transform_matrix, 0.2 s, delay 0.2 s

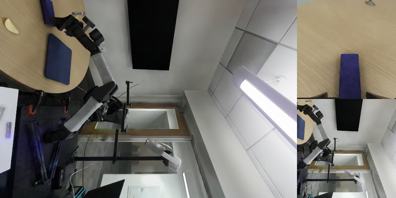R 611 9 58, 70 28 -65, 35 -94 -2, 74. Camera 151 629 532, 7 -100 3, 1 3 100
matrix: 0.616 0.352 0.704 0.611 0.217 -0.936 0.278 0.009 0.757 -0.018 -0.653 0.058; gripper: 0.074

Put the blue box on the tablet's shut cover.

matrix: 0.602 0.344 0.721 0.629 0.215 -0.939 0.269 0.010 0.769 -0.007 -0.639 0.041
